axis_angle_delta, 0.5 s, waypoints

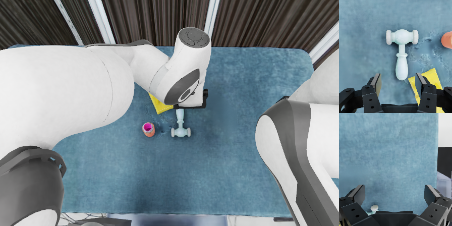R 324 -255 300, -1 -2 -100, -100 0 1, 85. L 472 -24 134, -3 1 -100, -11 99 2, 50. Camera 137 -12 849, 39 5 -92, 9 -100 -2

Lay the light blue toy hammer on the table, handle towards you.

left position: -1.3 1.1 -1.8; rotation: -0.39 -0.88 -0.26 1.9; gripper: 5.0
